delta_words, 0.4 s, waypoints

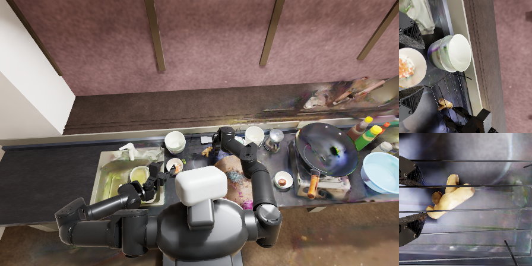R 85 1336 766, -17 97 18, -12 -20 97, 42. L -199 1160 573, 28 46 84, 95 0 -31, 63. Camera 1353, -1 83 56, 100 1 0

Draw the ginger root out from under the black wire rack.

R left 16 up 3 away 2 tipaway 1 tipleft 1 close 1 L right 0 tipaway 0 close 1
